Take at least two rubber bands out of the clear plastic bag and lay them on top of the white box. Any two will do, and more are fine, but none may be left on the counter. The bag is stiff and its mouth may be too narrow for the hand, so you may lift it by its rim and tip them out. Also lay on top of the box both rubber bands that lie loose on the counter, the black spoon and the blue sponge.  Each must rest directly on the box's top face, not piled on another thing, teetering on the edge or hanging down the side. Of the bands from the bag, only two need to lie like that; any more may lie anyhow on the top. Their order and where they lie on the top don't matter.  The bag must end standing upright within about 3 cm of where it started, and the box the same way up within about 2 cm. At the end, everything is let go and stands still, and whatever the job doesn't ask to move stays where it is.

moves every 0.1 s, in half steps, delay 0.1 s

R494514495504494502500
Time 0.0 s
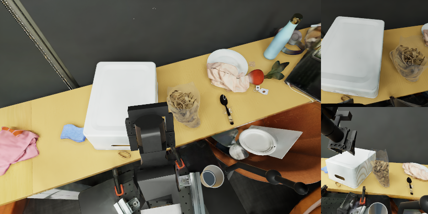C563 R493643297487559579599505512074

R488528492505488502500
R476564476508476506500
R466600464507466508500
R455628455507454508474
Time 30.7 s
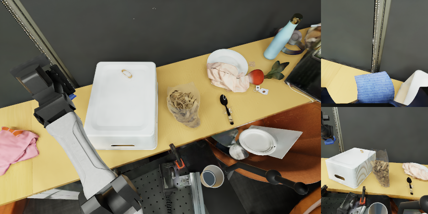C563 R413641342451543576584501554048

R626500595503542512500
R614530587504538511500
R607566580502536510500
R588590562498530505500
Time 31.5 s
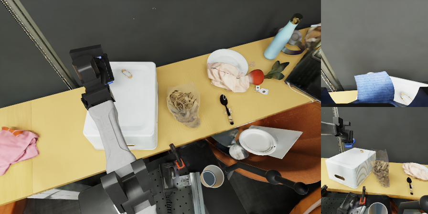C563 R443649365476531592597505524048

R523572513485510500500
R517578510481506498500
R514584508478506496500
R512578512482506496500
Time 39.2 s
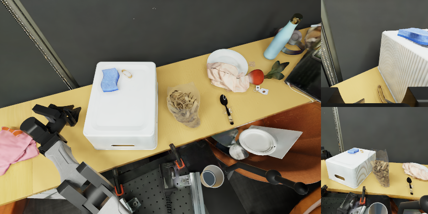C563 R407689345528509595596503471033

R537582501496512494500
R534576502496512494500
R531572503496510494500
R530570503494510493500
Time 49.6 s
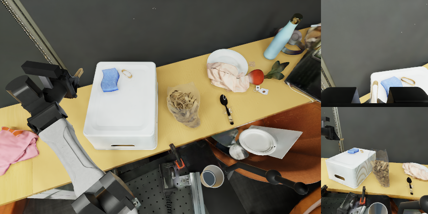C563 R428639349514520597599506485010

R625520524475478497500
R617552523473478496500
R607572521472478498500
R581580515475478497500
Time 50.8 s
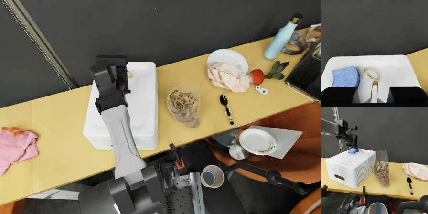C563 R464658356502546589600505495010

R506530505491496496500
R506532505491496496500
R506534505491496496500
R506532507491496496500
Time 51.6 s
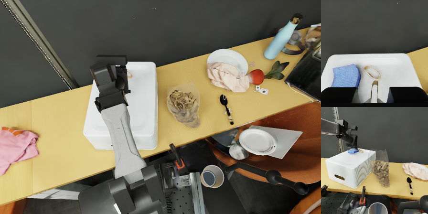C563 R464659355501548588600504496010

R503518503495498496500
R500504500
R497494501
R498492499
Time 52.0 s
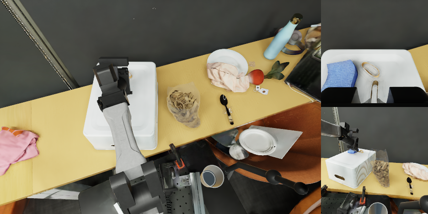C563 R465663356502551586600502497010

R498494499
hold
hold
hold
R500498500502500501524
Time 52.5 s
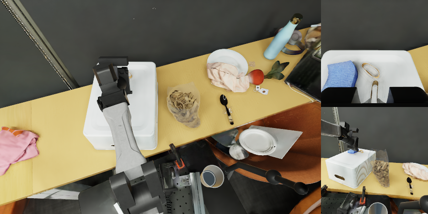C563 R465662356502551586600502497010

R500496500502500501524
R501498498500500500513
hold
hold
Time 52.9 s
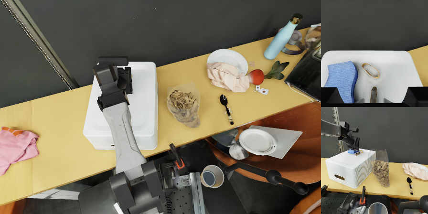C563 R465662356502550586600502497034

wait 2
R501484494
R500470491
R499454488
R497430492507500503500
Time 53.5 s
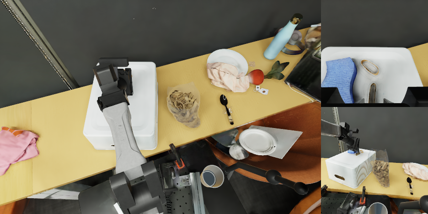C563 R466663354502553585600501497034

R495424496509500504500
R496426494509500504500
R495430496511500505500
R494436495511500505500
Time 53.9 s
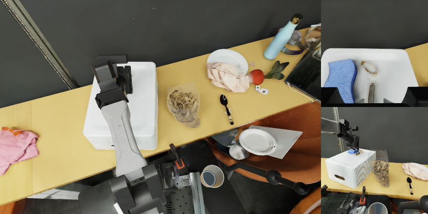C563 R466659354503554584600500497034

R494446495509500504500
R494452495507500503500
R493454497507500503500
R493454497509500504500
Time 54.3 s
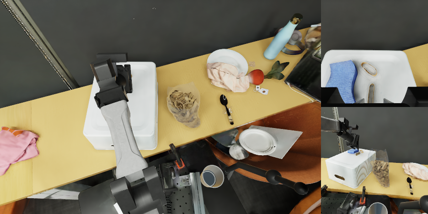C563 R466657353502554584600500497034

R492456498509500504500
R493460497509500504500
R495462498507500503500
R496470498507502503500
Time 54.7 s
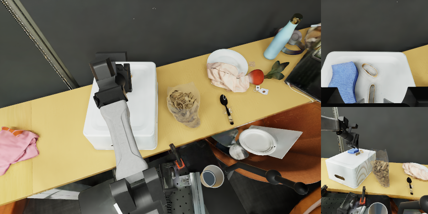C563 R466654353502552585600501497034

R497482501
R502498501
R501508503
R504510502
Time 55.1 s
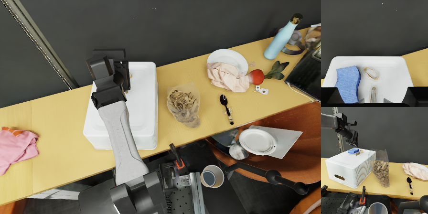C563 R465650353501550587600502497034

R502510501
R502510501
R502510501
R500510500
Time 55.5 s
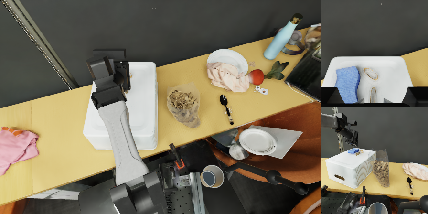C563 R465650353502549587600502496034

R500510500
R500510500
R500510500
R512500497
R525492494496498498500
R553470489
R576448484496494500500
R606414480498492499500
R617386479502490501500
R619372480508486502500
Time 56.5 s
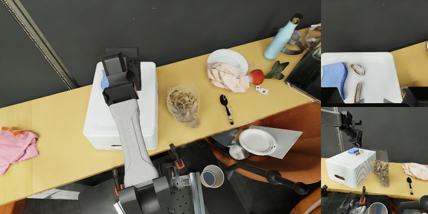C563 R478648350504556583600501495034

R616372478510484502500
R619396471506482501506
R620418469504482500506
R624446469503482499500
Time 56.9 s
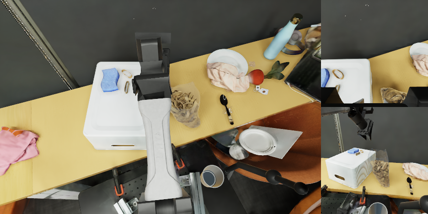C563 R500632347503555584600503495038

R627462468503480499500
R629474469502480501500
R627478468503480499500
R624488473504478500500
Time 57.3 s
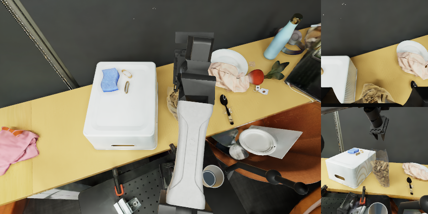C563 R525629341501557582600504496040

R622510479501478498500
R613546488496478498500
R609582497494478499500
R593618503488478501500
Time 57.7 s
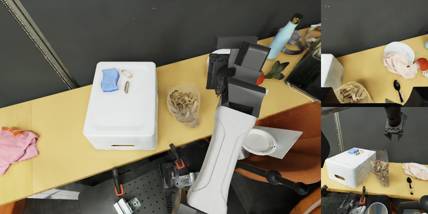C563 R548628336499555584600503499040

R583644501486478502500
R573662498483480503500
R568668496483480503500
R565666492485482504500
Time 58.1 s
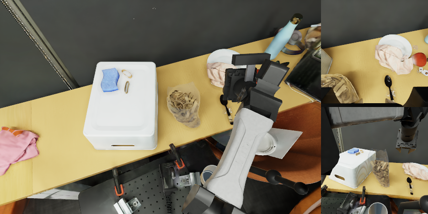C563 R563645336495558581600503504040

R565664492485484504500
R562660489485484504500
R560658488486484502500
R552644488488486503500
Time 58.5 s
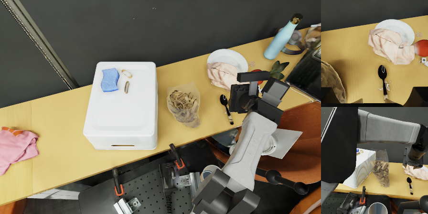C563 R574667335491563577600504508040

R544628490489488504500
R534606489492488503500
R529586494495490502500
R524564496497490501500
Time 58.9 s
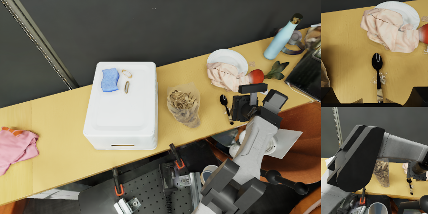C563 R581684333488567573599506511040

R521552497499492502500
R520540500502492501500
R519532502502494501500
R514524502
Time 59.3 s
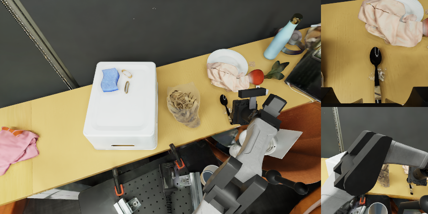C563 R583690332486568572599507513040

R512520503
R510518502
R510518502
R511520501
R511520501
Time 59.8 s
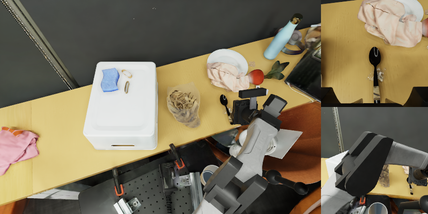C563 R584691333486568572599506513040

R507518499
R503512497
hold
hold
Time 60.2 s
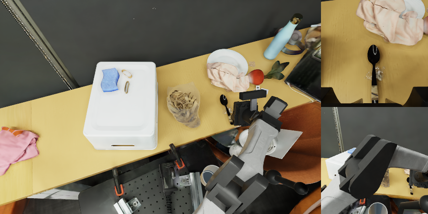C563 R585693333485568572599507515040

hold
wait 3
R499514506
R499528513502500501500
R498546519
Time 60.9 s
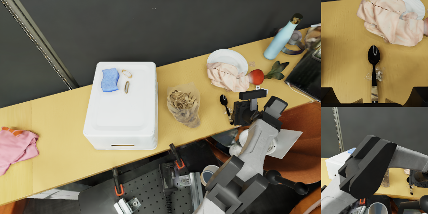C563 R585693333485567573599506515040

R495560520501498503500
R491564516
R487560514
R484548515
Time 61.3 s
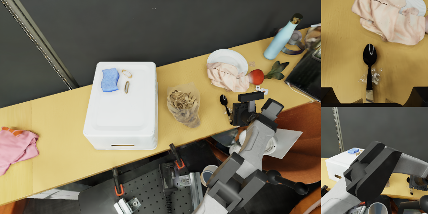C563 R587701336485566574599505516040

R484540517
R481534513
R482530511
R485520509
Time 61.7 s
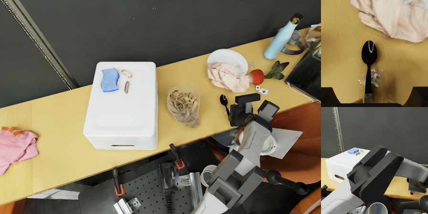C563 R587706337484566573599505516040

R486514507
R487510505
R487510505
R487510505
R487510505
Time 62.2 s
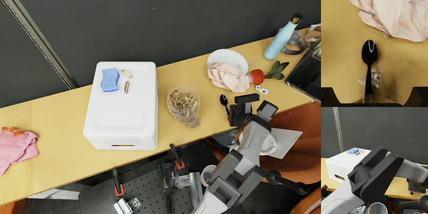C563 R586707338484566574598505517040

R488512503
R488512501
R495510498
R498508495
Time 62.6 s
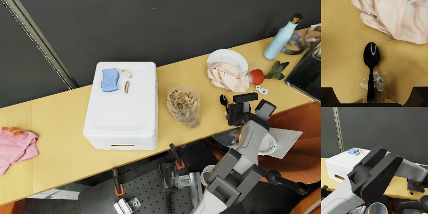C563 R585707339484566574598506517040

R501508494
R501508494
R501508494
R500506496
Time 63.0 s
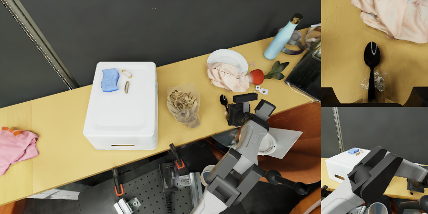C563 R585708339483566573598506516040

R502502496
hold
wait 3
R503500499500500500495
R503498499500500500495
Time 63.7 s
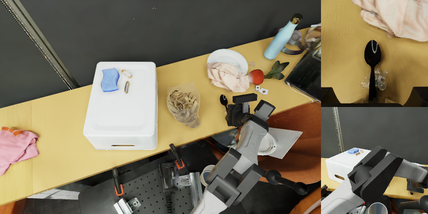C563 R584708338483566573598507516038

R502498501500500500495
R500498500500500500495
R499498502500500500495
R500498500500500500495
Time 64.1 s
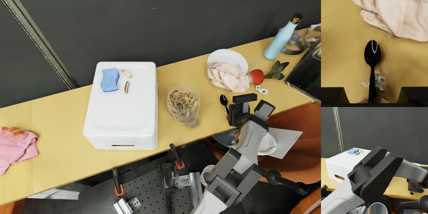C563 R584708338483566573598507516027

R502498501500500500495
R502498501500500500495
R502498501501500498495
R501498503503500499495
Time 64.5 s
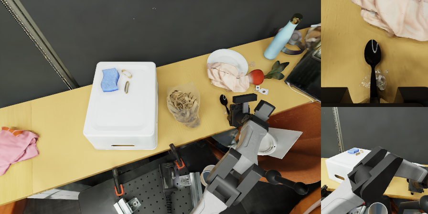C563 R584708338483566573598507516020

R501498503503500499495
R499498502500500500495
R498500499500500500495
R497486497500500500508
